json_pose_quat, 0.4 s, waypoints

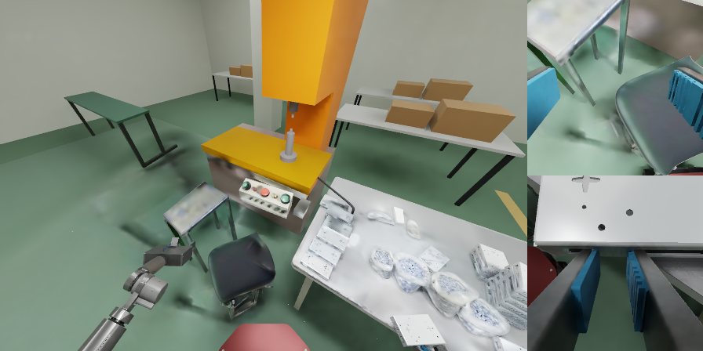R 118 -535 32, 55 2 -84, 4 -100 0, 19. L 455 369 119, 73 -1 -68, -3 -100 -1, 74. Base. Head 0 39. Camera 56 2 857, 77 0 -63, 0 -100 0
{"right": {"position": [0.118, -0.535, 0.032], "rotation": [0.007, -0.958, -0.020, -0.284], "gripper": 0.019}, "left": {"position": [0.455, 0.369, 0.119], "rotation": [0.001, -0.917, 0.015, -0.400], "gripper": 0.074}, "base": [0.000, 0.000, 0.000], "head": [0.000, 0.685]}

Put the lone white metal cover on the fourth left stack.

{"right": {"position": [0.147, -0.518, 0.092], "rotation": [0.006, -0.958, -0.020, -0.285], "gripper": 0.000}, "left": {"position": [0.454, 0.369, 0.119]}}
